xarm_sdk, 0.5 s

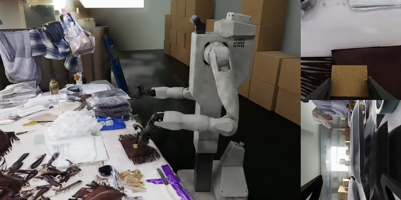R 604 -560 151, 99 -11 2, 2 0 -100, 79. L 514 325 84, 61 20 -76, 27 -96 -4, 49. Base. Camera 441 1836 940, -1 -94 -34, -100 1 0
right.set_servo_cartesian([603.9, -560.1, 151.1, -88.9, 0.0, -96.1])
right.set_gripper_position(751)
left.set_servo_cartesian([514.1, 325.0, 83.7, -177.0, -40.1, 13.7])
left.set_gripper_position(459)
base.move(0.0, 0.0, 0.0)

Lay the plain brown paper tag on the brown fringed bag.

right.set_servo_cartesian([604.0, -559.9, 151.0, -88.9, 0.0, -96.1])
right.set_gripper_position(758)
left.set_servo_cartesian([539.4, 262.2, 63.5, -176.6, -40.0, 8.2])
left.set_gripper_position(409)
